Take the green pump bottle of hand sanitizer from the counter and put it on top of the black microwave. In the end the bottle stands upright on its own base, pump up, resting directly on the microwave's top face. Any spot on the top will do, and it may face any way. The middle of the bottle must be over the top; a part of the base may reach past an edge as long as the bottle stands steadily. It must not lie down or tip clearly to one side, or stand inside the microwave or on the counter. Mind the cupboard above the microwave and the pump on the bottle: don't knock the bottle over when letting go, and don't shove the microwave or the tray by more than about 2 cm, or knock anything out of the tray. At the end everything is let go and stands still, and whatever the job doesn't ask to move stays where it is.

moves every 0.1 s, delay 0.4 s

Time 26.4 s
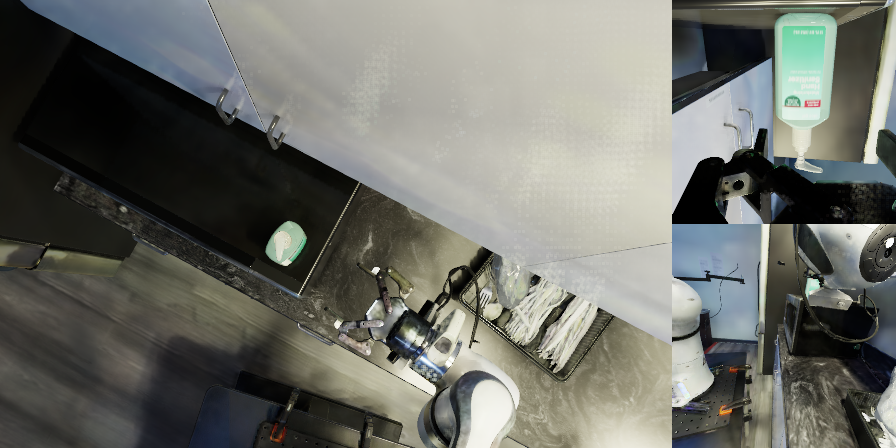C584 R498776250419498559441499419087e501729113

hold
hold
hold
hold
hold
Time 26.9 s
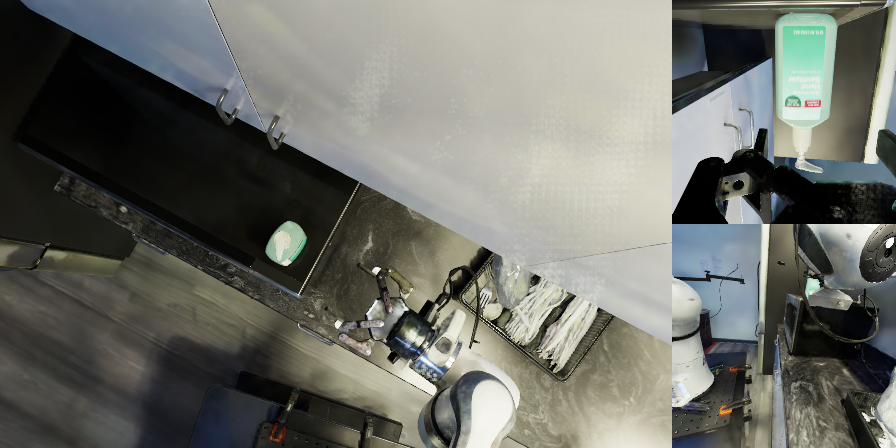C584 R498776250419498559441499419087e501729113

hold
hold
hold
hold
hold
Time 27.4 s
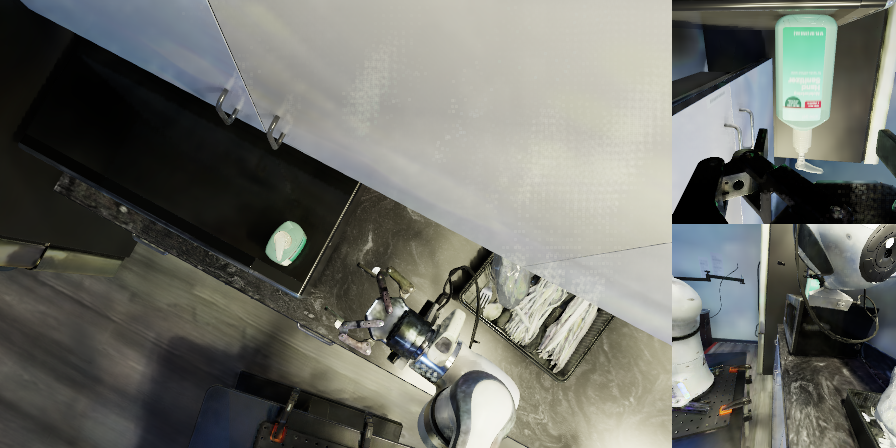C584 R498776250419498559441499419087e501729114

done
